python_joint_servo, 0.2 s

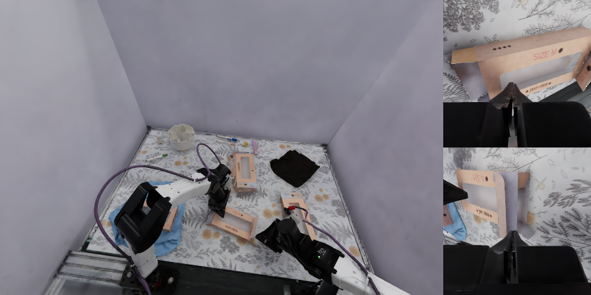R joints 50 57 25 -15 7 70, 170 -86 70, 54 43 -72, -20 -77 -61, 0. L joints -34 105 70 -43 19 -20, 246 63 48, -1 -38 -93, -27 -89 37, 0. Camera -42 64 805, 66 4 -75, 10 -99 3
right.servo_j([0.865, 0.990, 0.432, -0.256, 0.122, 1.227])
right.gripper.move(0.000)
left.servo_j([-0.587, 1.824, 1.218, -0.755, 0.328, -0.345])
left.gripper.move(0.000)

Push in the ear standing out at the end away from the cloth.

right.servo_j([1.121, 0.978, 0.347, -0.296, 0.293, 1.430])
left.servo_j([-0.585, 1.836, 1.202, -0.757, 0.295, -0.336])
